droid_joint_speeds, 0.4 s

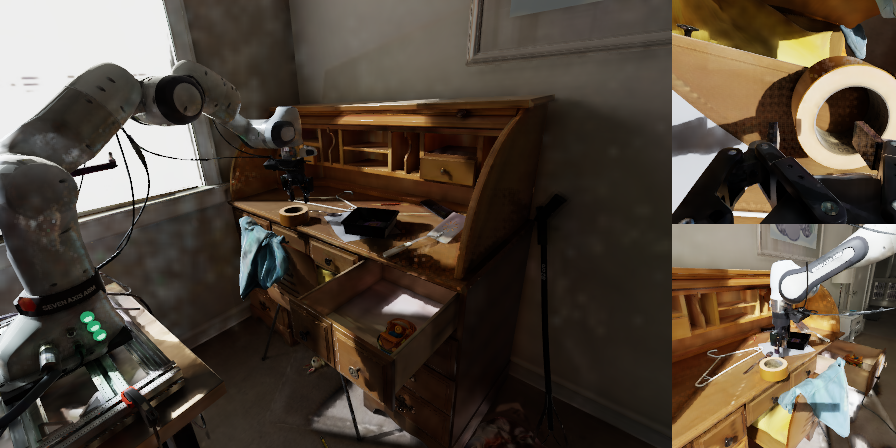R joints 10 54 -1 -67 0 123 2, 762 127 280, 3 0 -100, -15 99 0, 61. Camera -58 -791 666, 69 62 -38, 64 -76 -7

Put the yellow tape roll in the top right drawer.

[0.01, 0.20, -0.01, 0.07, -0.01, 0.13, 0.00, 0.40]
